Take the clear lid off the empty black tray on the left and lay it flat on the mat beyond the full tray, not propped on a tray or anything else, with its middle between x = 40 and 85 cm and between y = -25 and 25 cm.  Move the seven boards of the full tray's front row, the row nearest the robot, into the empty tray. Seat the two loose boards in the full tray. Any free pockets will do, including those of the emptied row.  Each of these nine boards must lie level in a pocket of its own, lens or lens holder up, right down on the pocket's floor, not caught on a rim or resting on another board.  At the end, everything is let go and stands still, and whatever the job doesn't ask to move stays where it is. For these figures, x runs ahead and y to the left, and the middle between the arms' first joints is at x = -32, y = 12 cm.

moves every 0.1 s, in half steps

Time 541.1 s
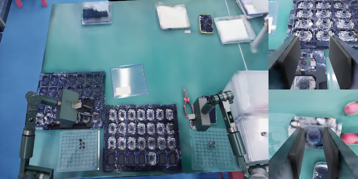C563 R582806359491600499500501600020e624760286 L446773360575566502503500400031e386762282

R498500500500500500490
R500500500500500500490
R500500500500500500490
R500488500
R502476502
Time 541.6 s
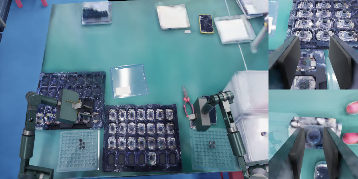C563 R582805358491600499499501600020e623760286 L446773360575566502503500400031e386762282

R502478502
R502476502
R502474502
R500480502
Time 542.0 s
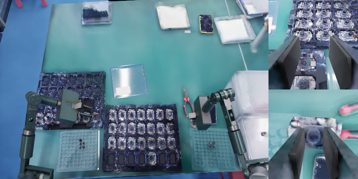C563 R582801358491600499499501600020e623759288 L446773360575566502503500400031e386762282

R500480502
R500474500
R500482502
R500494502
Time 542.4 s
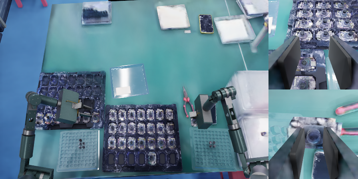C563 R582797358491600499499501600020e623758289 L446773360575566502503500400031e386762282

hold
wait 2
R490500497e498500502
R460502492e490500505
R421502484500500504490e479500513
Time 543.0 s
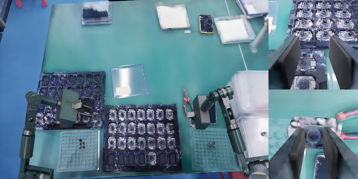C563 R577797357491600499500501600020e622758290 L446773360575566502503500400031e386762282

R387500474e469498520
R366498459498498504490e461496526
R351496442498496504490e456494530
R348494427e454490532
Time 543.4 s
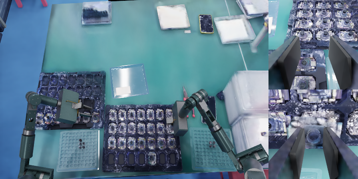C563 R552797349488599498500502600020e615757295 L446773360575566502503500400031e386762282

R354492416500494502490e452486533
R367492403500492500490e452484533
R385494398e454482534
R409496401502496498490e460480530
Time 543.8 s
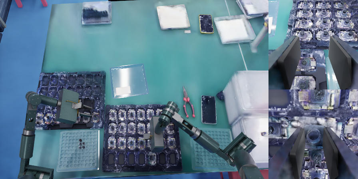C563 R521796326488599497498503600020e605753302 L446773360575566502503500400031e386762282

R433500408502496496490e464480528
R452504423502496496490e471482522
R471504444e479486517
R486502467e487492509
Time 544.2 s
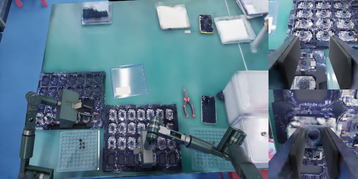C563 R512796312490600498496502600020e599750306 L446773360575566502503500400031e386762282

R495500490e494496504
hold
hold
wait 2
R500512500
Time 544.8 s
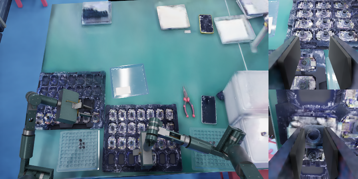C563 R511796311490599498495501600020e599750307 L446773360575566502503500400031e386762282

R500524500502498498490
R502520500
R502520500
R500524500
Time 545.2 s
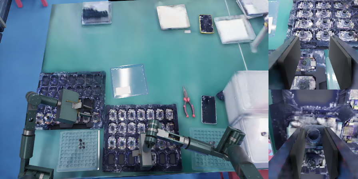C563 R510801311490600499495500600020e599750306 L446773360575566502503500400031e386762282

R500514498
R502514498
R500518500
R502516500
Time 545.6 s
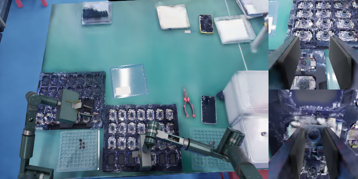C563 R510804311490600499494500600020e600751305 L446773360575566502503500400031e386762282

R500510500
R500508500
R500504500500500500514
R500502500500500500509
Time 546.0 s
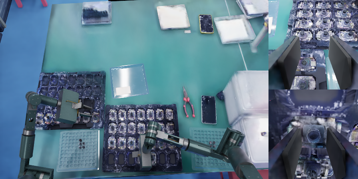C563 R510805311490600499495500600028e600752304 L446773360575566502503500400031e386762282

hold
hold
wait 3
R500488500
R498476500
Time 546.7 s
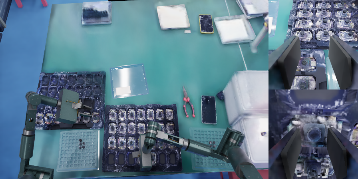C563 R511805311491600499494501600029e600752305 L446773360575566502503500400031e386762282

R496474500500500502500
R498474502
R498472502
R498482502
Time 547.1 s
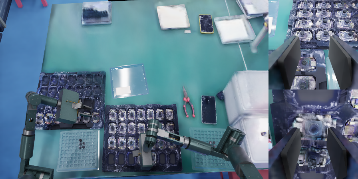C563 R511799311491600499494501600029e599750306 L446773360575566502503500400031e386762282

R498494500e501490510
Re504492508
hold
hold
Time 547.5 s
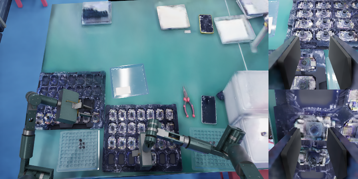C563 R510798311490599499494501600029e600748308 L446773360575566502503500400031e386762282

hold
R519478523e513486511
R556424569e540458532
R581382597e557436547
R566398578e546444537
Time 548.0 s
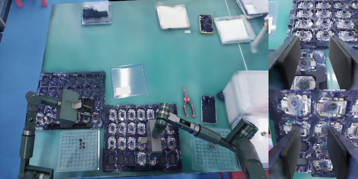C563 R520784322490599498494502600029e606742313 L446773360575566502503500400031e386762282

R530454538e521474515
R505492510
hold
hold
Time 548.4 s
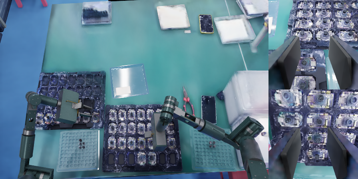C563 R525778327490600499495500600029e609738315 L446773360575566502503500400031e386762282

hold
hold
hold
hold
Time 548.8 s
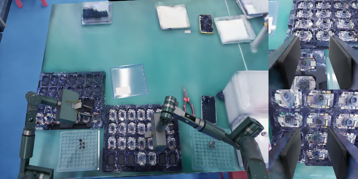C563 R525778327490600499495500600029e609738315 L446773360575566502503500400031e386762282

hold
hold
hold
hold
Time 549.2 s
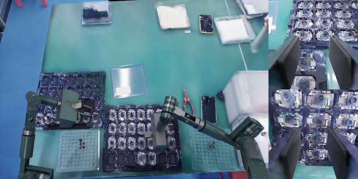C563 R525778327490600499495500600029e609738315 L446773360575566502503500400031e386762282

hold
hold
hold
hold
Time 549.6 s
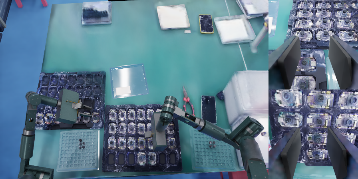C563 R525778327490600499495500600029e609738315 L446773360575566502503500400031e386762282

done
